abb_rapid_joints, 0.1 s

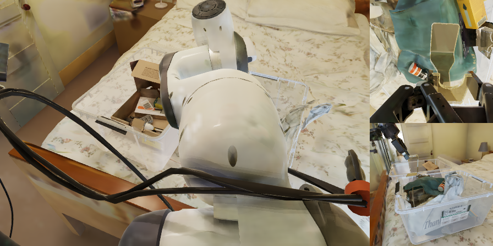R joints 13 -38 12 -147 -9 129 40, 407 151 343, 40 -10 -91, 18 98 -2, 49. Camera -207 2 864, 62 30 -72, 43 -90 0
MoveAbsJ [13.5,-37.9,11.9,-147.0,-8.8,128.7,39.6], vmax, fine, tool0;
g_MoveTo 49.2;

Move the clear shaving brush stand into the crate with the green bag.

MoveAbsJ [14.5,-43.6,5.9,-152.0,-8.3,130.3,32.2], vmax, fine, tool0;
g_MoveTo 9.4;
